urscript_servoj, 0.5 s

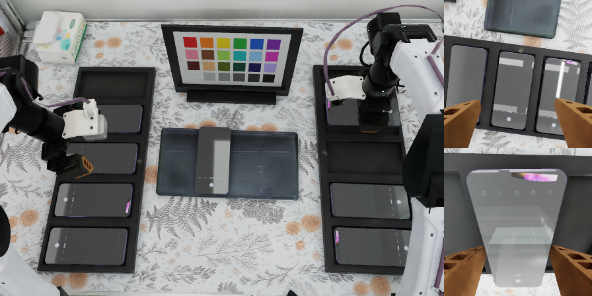R joints 1 135 118 -71 1 -89, 469 -299 57, 3 -1 -100, 100 -1 3, 75. L joints 10 107 82 -67 23 93, 346 299 105, 5 -41 -91, -99 -15 1, 88. Camera -6 -3 863, 42 3 -91, 2 -100 -2
servoj([0.0197, 2.3619, 2.0659, -1.2423, 0.0141, -1.5543]) # right
rq_move(59) # right
servoj([0.1775, 1.8622, 1.4285, -1.1627, 0.4095, 1.6219]) # left
rq_move(25) # left

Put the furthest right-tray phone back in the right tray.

servoj([0.0109, 2.3629, 2.0133, -1.1889, 0.0026, -1.5552]) # right
rq_move(92) # right
